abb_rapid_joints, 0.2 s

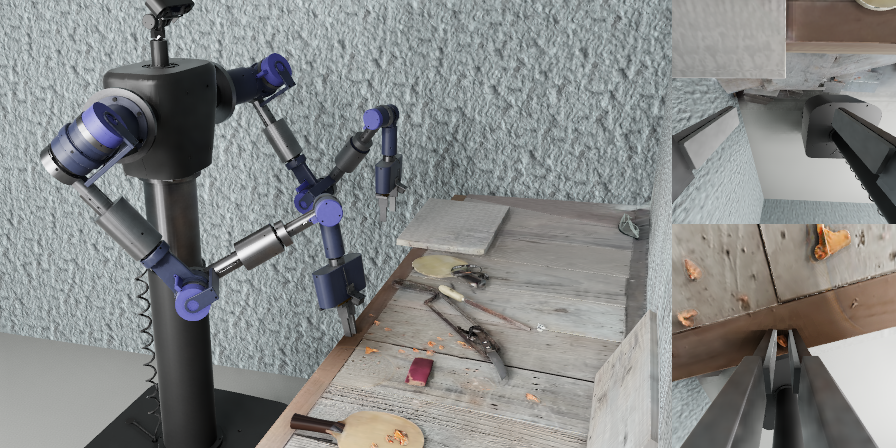R joints 130 -96 -101 -78 -5 108 42, 495 -132 15, 22 -5 -97, -28 -96 -1, 11. L joints 58 82 -91 -108 -12 140 -19, 416 473 105, 0 2 -100, -1 -100 -2, 89. Camera 1009 -1686 881, -31 89 -34, 94 33 0
T_ROB_R: MoveAbsJ [130.4,-96.4,-100.8,-78.1,-5.1,108.1,42.3], vmax, fine, tool0;
T_ROB_R: g_MoveTo 10.5;
T_ROB_L: MoveAbsJ [58.2,81.7,-90.9,-108.4,-12.0,139.8,-19.2], vmax, fine, tool0;
T_ROB_L: g_MoveTo 89.5;

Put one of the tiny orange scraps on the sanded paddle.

T_ROB_R: MoveAbsJ [130.6,-96.3,-100.7,-78.5,-5.0,108.7,42.2], vmax, fine, tool0;
T_ROB_R: g_MoveTo 0.0;
